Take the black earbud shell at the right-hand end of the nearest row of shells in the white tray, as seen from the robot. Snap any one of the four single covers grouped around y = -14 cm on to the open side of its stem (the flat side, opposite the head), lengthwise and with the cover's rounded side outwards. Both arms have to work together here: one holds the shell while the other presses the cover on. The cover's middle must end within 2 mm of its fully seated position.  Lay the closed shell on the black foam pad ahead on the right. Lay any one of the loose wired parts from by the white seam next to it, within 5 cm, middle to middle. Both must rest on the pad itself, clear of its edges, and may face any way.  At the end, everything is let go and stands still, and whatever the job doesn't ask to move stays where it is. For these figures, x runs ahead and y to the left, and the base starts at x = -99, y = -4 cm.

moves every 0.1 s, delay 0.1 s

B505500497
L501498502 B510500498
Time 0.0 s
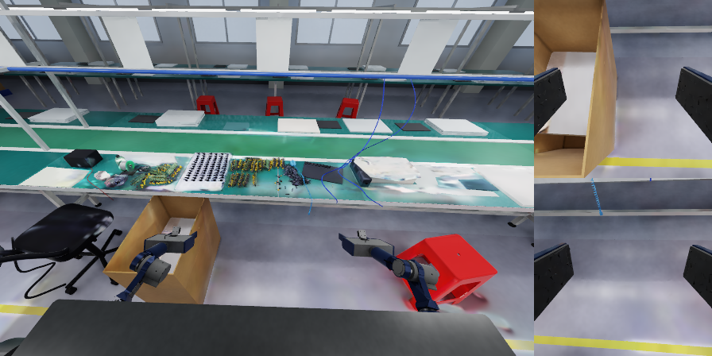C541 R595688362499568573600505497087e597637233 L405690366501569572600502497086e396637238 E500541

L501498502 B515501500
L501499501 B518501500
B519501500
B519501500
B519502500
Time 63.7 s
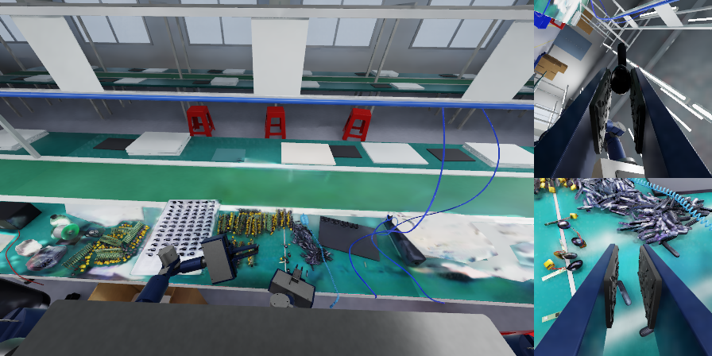C541 R534703338535556575590501457015e567631255 L490653333596474512472427563014e425630269 E500541

R500502497e500500497
R499499502e501499504
R501501498e500501496
R500498501e502499504
R501502498e500500496
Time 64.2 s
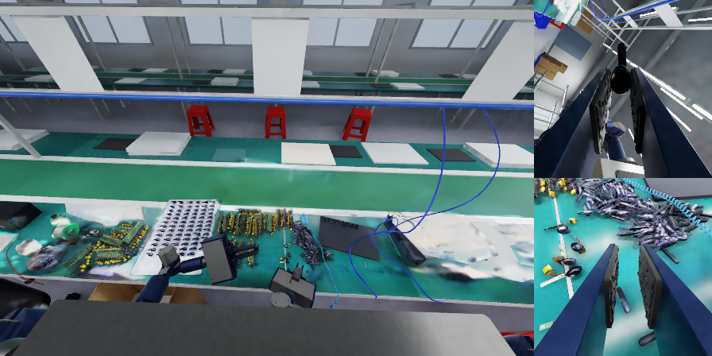C541 R534703338535556575590501457015e567631254 L490653333596474512472427563014e425630269 E500541

R499499502e501499503
Re500500496
R500499501e502499503
R501501498e500501496
R499498502e501499503
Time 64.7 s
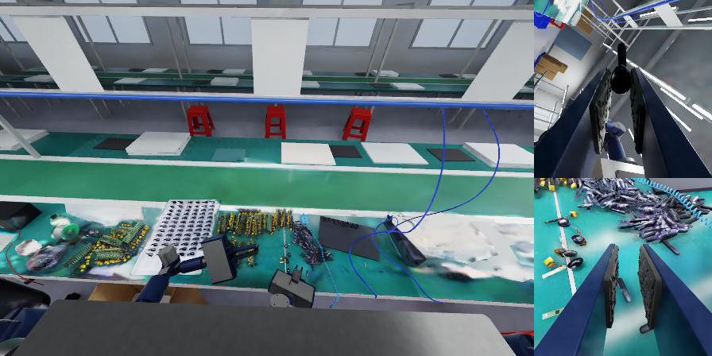C541 R534704338535556575590501457015e567631255 L490653333596474512472427563014e425630269 E500541

R501501498e500500496
R499499502e501499504
R502501499e500500497
R500498502e502499503
Re500500496
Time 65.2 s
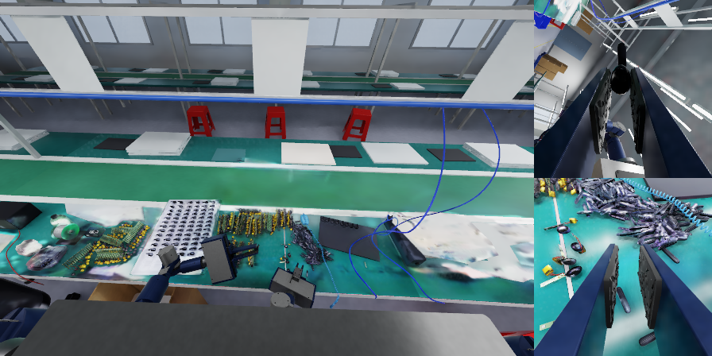C541 R534703338535556575590501457015e567631254 L490653333596474512472427563014e425630269 E500541

Re501499503
R502501498e500501496
R500498502e502499504
R501501498e500500496
R499499502e501499503
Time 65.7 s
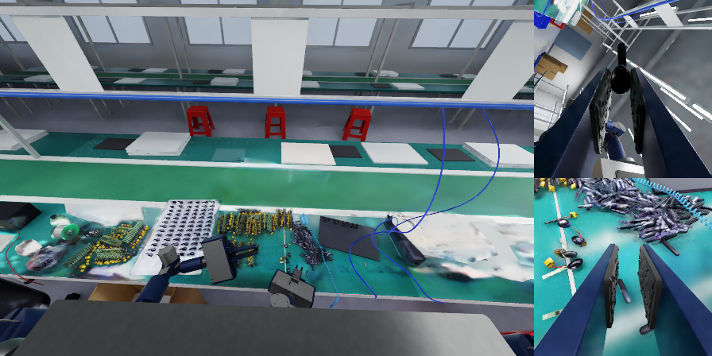C541 R534703338535556575590501457015e567631255 L490653333596474512472427563014e425630269 E500541

R501501498e500500496
R500498502e502499504
R501501499e499500497
Re501499503
Re500501496
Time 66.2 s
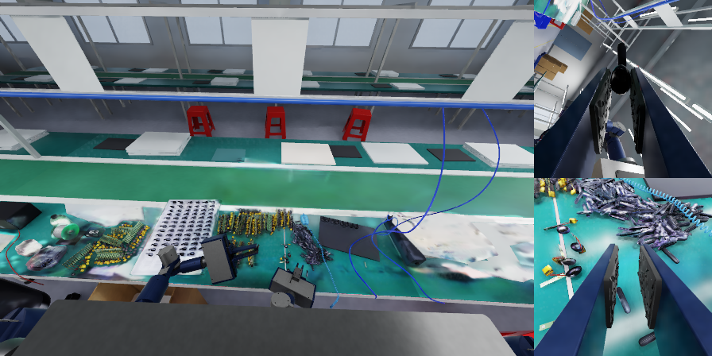C541 R534704338535556575590501457015e567631254 L490653333596474512472427563014e425630269 E500541

R499499501e501499503
R502501499e500500497
R499499501e501499503
R501501498e500501496
R499498502e501499504
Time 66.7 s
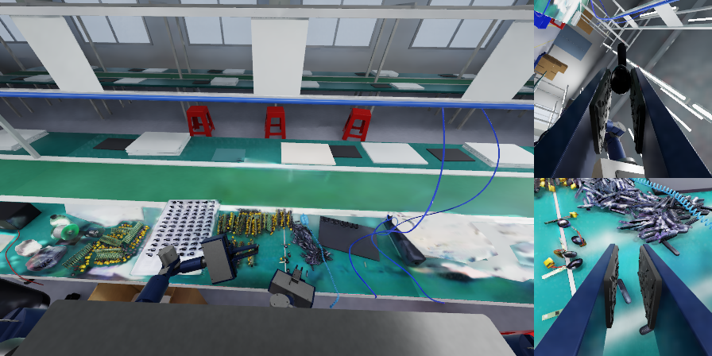C541 R534704338535556575590501457015e567631255 L490653333596474512472427563014e425630269 E500541

Re500500496
Re501499503
R501501498e500501496
R500499502e502499504
R502501499e500501496
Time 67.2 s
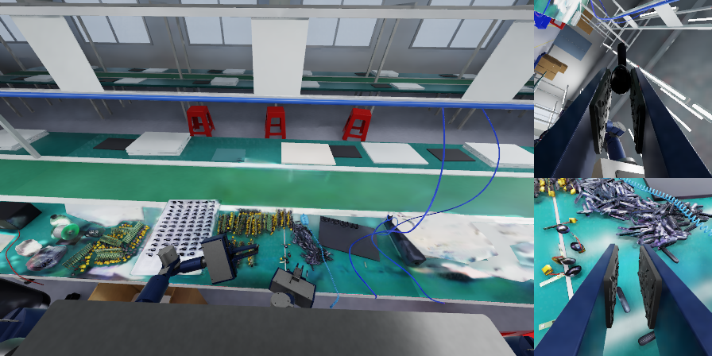C541 R534704338535556575590501457015e567631254 L490653333596474512472427563014e425630269 E500541

R499498501e502499503
R501501498e500501496
R499499502e501499503
R502501499e500500496
R499498501e502499503
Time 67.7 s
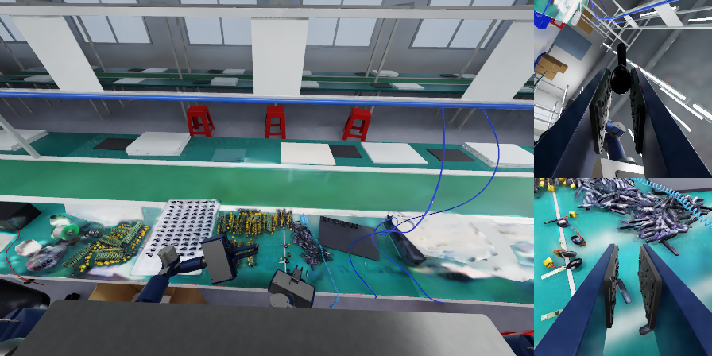C541 R534704338535556575590501457015e567631255 L490653333596474512472427563014e425630269 E500541

R501501498e500501496
R499499502
R502501499
hold
hold
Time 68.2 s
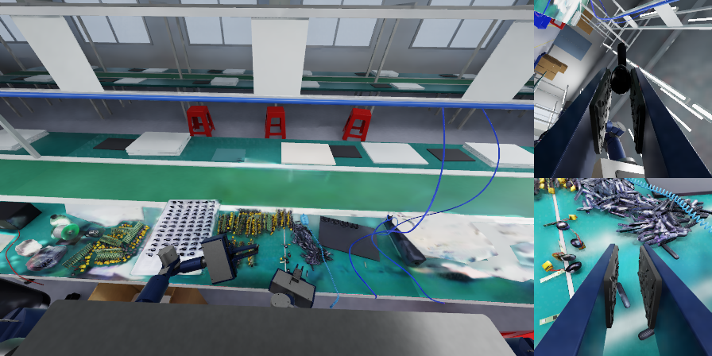C541 R534704338535556575590501457015e566632253 L490653333596474512472427563014e425630269 E500541

hold
hold
hold
hold
hold
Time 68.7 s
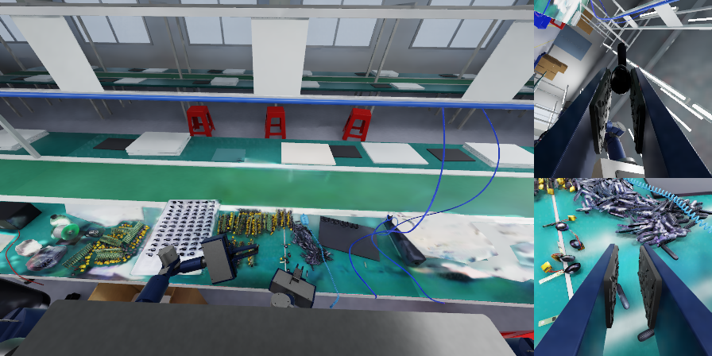C541 R535704338536556575590500457015e567632253 L490653333596474512472427563014e425630269 E500541

R500500500498499501500
R500500500495499502500
R500500500491499503500
R500502499486498505500
R500502499484498507500
R499500500484498507500
